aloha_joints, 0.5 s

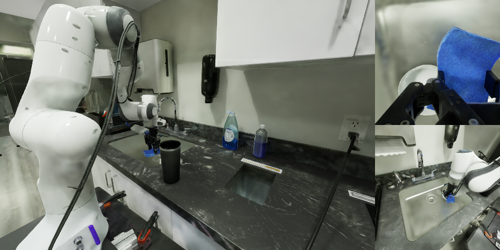R joints 8 19 14 -133 -9 151 38, 477 202 -10, -1 0 -100, 17 99 0, 54. Camera -101 -460 400, 79 54 -27, 56 -83 -1
[0.143, 0.332, 0.241, -2.324, -0.150, 2.639, 0.659, 0.62]

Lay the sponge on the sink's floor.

[0.315, 0.639, 0.183, -2.145, -0.282, 2.768, 0.784, 0.16]
